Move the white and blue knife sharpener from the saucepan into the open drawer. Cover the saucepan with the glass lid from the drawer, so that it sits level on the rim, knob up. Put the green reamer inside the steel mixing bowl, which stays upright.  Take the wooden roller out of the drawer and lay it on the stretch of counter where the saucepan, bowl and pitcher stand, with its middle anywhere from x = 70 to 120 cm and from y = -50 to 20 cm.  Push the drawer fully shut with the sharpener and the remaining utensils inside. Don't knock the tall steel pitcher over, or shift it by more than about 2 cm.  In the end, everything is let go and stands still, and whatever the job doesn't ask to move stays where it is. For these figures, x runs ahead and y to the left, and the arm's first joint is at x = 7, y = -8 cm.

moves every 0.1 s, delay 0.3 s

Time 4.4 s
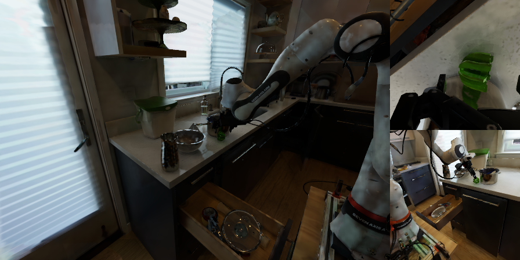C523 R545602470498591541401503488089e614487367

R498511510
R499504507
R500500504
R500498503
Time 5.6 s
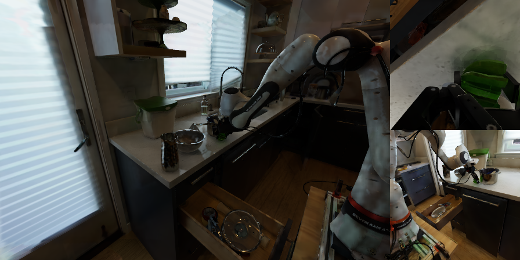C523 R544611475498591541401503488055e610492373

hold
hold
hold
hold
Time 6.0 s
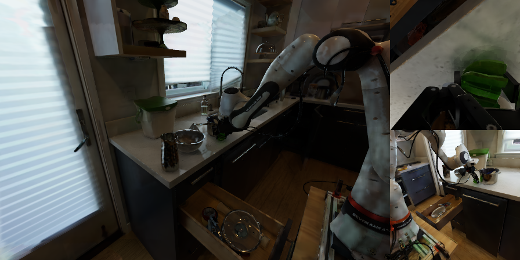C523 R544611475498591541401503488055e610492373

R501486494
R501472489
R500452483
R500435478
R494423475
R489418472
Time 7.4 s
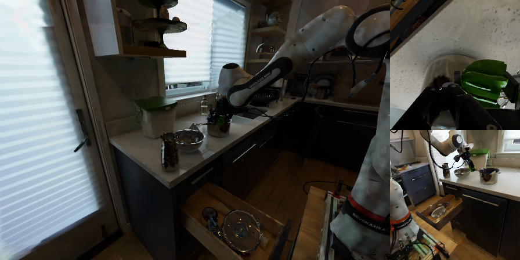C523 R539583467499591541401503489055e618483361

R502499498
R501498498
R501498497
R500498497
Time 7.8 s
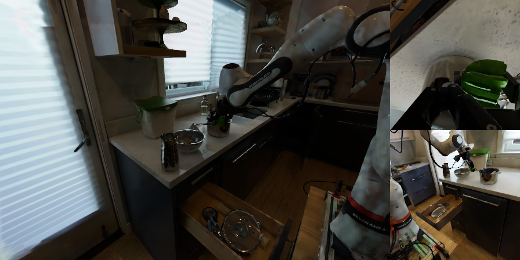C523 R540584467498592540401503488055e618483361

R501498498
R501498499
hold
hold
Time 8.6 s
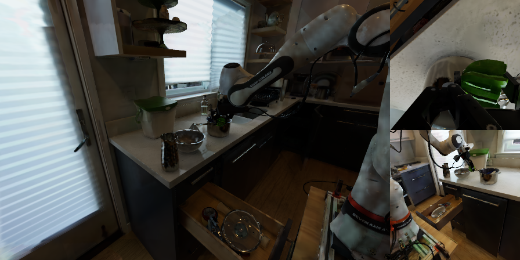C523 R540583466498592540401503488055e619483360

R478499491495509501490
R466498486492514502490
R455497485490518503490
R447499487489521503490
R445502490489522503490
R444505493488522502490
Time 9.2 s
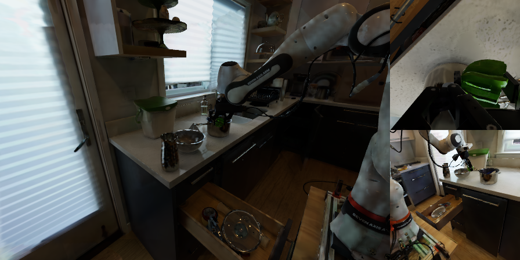C523 R535582461499594534400500497055e617484361

R443506495488523502490
R443507496488523502490
R442508497488523502490
R441509498488523502490
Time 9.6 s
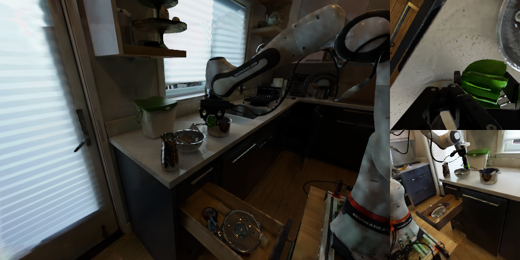C523 R520581454501598521402497519055e608489364

R441510499488523503490
R446521501489521502490
R451533502490519502490
R459539503492516501490
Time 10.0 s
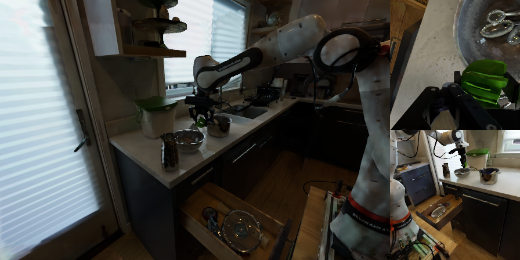C523 R507581450501599510407497536055e600496369

R471544504494512500490
R481543505496509499490
R488539505498506499490
R490530505499505500490
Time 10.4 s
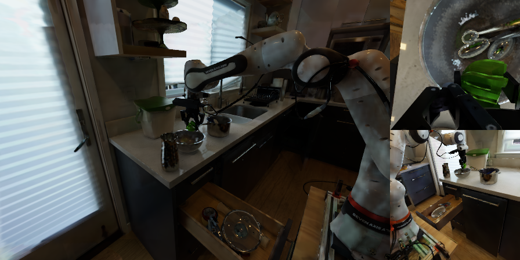C523 R496589449500600502413499549055e592505374

R491525505500504501490
R492522504500504501490
R493521504500504501490
R494520503500504501490
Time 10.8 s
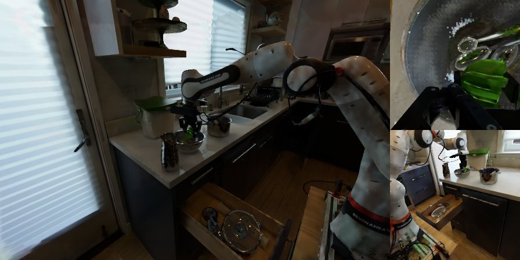C523 R495598449501600500414501550055e588510377

R495520503500504501490
R496517502500504500490
R496517502500504500490
R497518502500504500490
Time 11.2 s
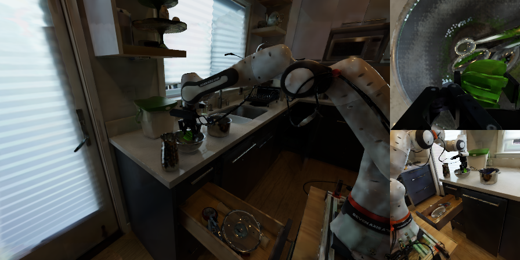C523 R494601450500600500414500551055e588512377

R496518502500504500490
R497516502500504500490
R497514502500504500490
R497511502500504501514
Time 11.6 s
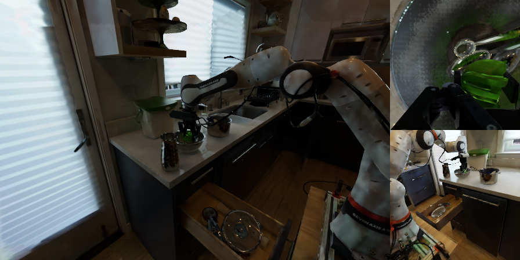C523 R494603450501600500414500551055e587513378

R497510502500503501514
R497509501500503500514
R498509501500503500508
R498509501500503500500
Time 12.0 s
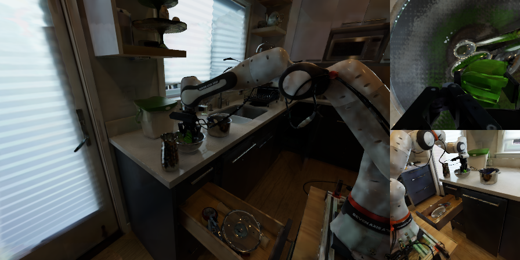C523 R494604450500600500414500551065e587513378

R498507501
R498504501
hold
R499498501
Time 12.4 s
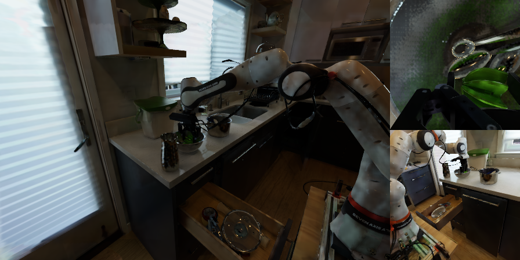C523 R493607450500600500415500553069e586514378

R499497501
R500497502
R500498502
R501498501
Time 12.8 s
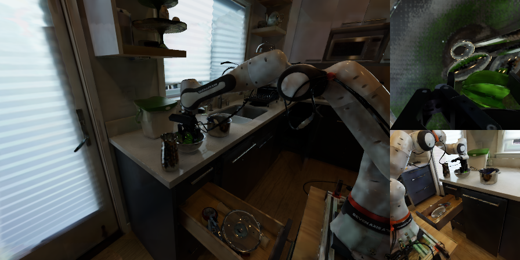C523 R493607450500600500416500554069e586514378

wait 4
R501484500
R502468500
R509452493499496500500
R517442486499493501500
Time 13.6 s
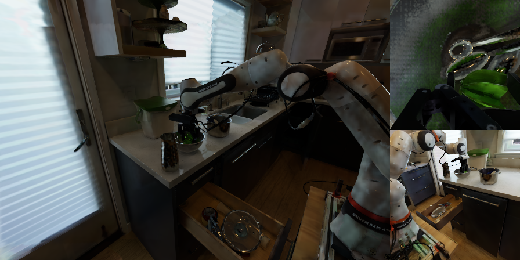C523 R493607450500600500416500554069e587514378

R528452476498488503495
R538467467498484504495
R546483460497482504500
R549494456497481505500
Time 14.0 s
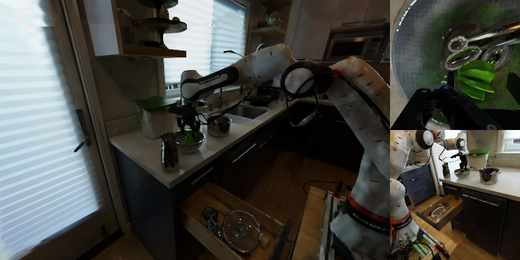C523 R493593450497600501414497550068e590509376

R551500454497480506500
R551502453497480507500
R552502453497481507495
R552502454497481508495
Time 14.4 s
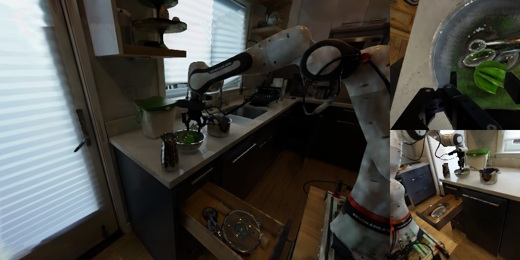C523 R503588440494600498405495532064e601496369

R551503455497480508493
R550504456498480508500
R549508458498480509500
R547511459499479509500
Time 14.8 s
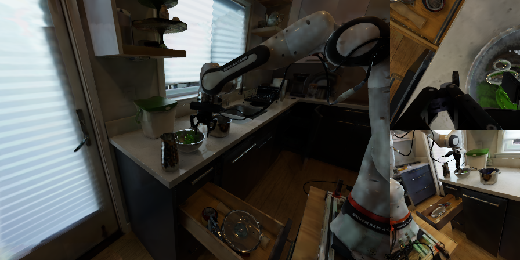C523 R515589430489599493401490514057e611487362

R546516461499479510500
R544519463499478510500
R542523465499478510494
R540525467499478510494
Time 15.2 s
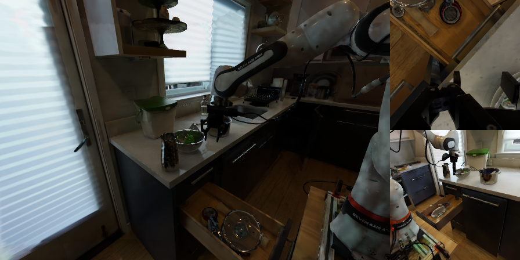C523 R526593419484598488402484493056e619482356

R537527470499479510493
R535529472499479510500
R533531475499479510500
R532533477500480510500
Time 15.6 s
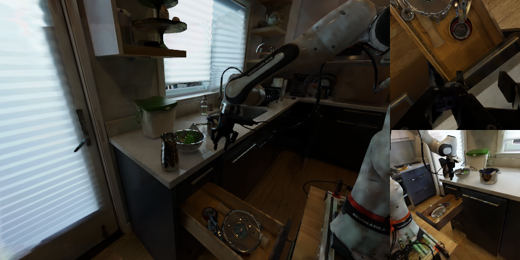C523 R534601411481597482406477474050e623480352

R530534480500480510500
R529536482500480510500
R526538484500480509495
R524541486500481509495
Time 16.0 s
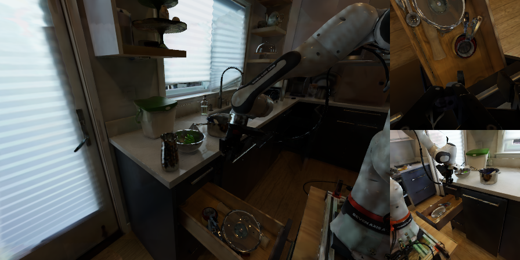C523 R542611403478594475416469456048e624479352

R522544487500481508494
R521545489499482508500
R520546490500482508500
R519547492500482508500
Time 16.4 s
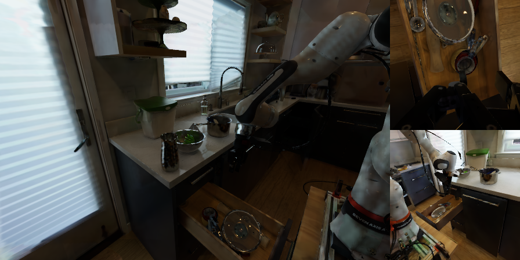C523 R549622397477592469429462440043e622481354

R518548492500482508500
R518549492500482508500
R516547493500483507500
R513542495500485507500
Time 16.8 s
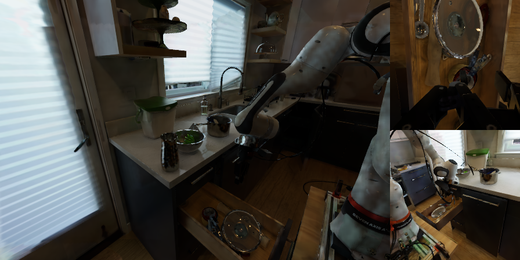C523 R555635392477590462445456429041e616484360

R509536498501488506500
R505529501501490506500
R503524503501492505500
R501519504501494504500
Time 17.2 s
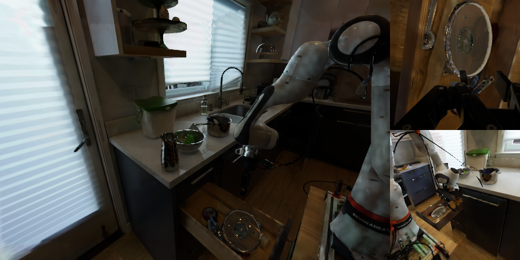C523 R560647388479588457460452422041e610489368

R501516505502496504495
R501514505502496504495
R501513504502497503500
R502513504502497503500
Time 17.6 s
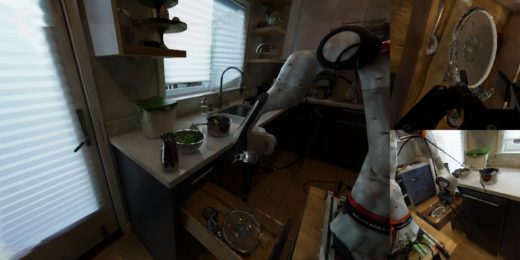C523 R561653386480587455467451419040e607493372

R502513505502497503500
R501511505501498503500
R501508506
R500506507
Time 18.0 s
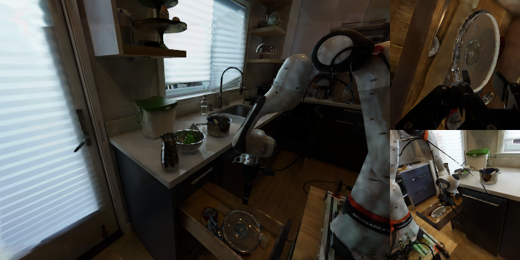C523 R562655386481587454472450418036e606494374

R499504507
R499502507
R499502506
R500502506
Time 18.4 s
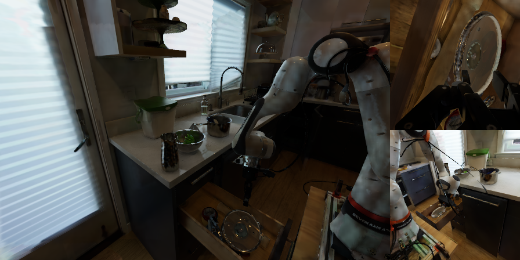C523 R562657386481586453473449418036e605496375

R501502504
R501502502
hold
hold
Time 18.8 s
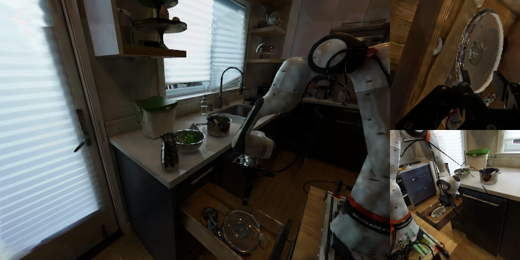C523 R562657387479586454473450418036e605496376

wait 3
R499514498502501498500
R499529496503501496500
R499539494503502495500
R498541491502501496500
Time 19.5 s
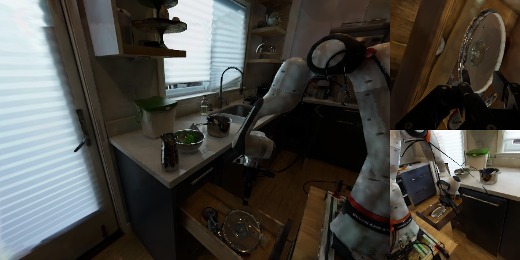C523 R562658387479587455473450417036e604497377

R497539491501500497500
R496528494
R496518498
R497509500
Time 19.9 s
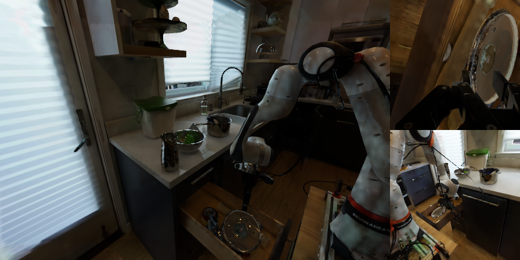C523 R562669385482589457470454417036e599503380

R497503501
R498500501
hold
R499499500501500500464
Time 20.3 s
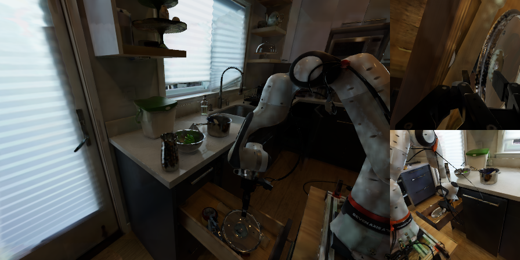C523 R562673384483589457469454417036e597506382

R499499500501500500464
R500499499500500500467
R500499499500500500477
R501499499500500500482
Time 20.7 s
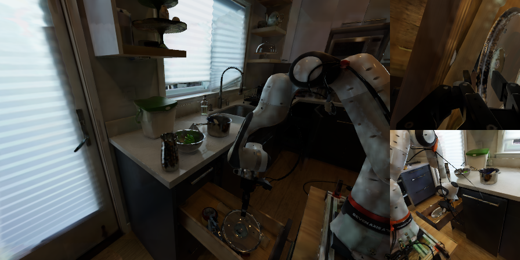C523 R561673385482589458469454416020e597507382

R501499499500500500482
R501499499500500500482
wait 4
R501484500
R501469500
R501449500
R502431499
R503432497
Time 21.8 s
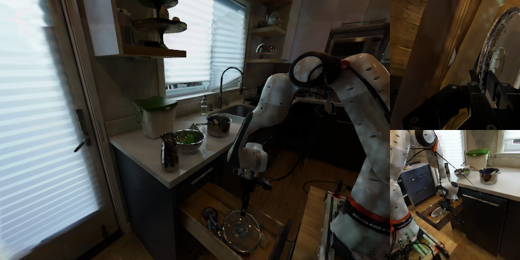C523 R561672385482589458470455416018e598504380

R505439495
R507458494
R509474494498500497490
R509486494497500497490
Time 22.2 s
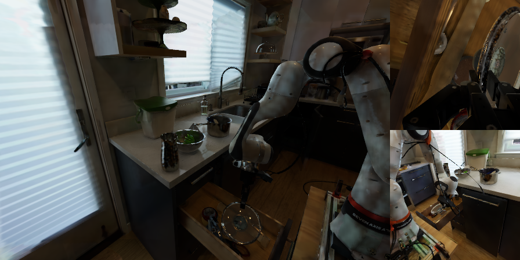C523 R559658386481589460471456415018e603497374

R508491495497500497490
R506492497497500498490
R505492498498500498490
R503492499
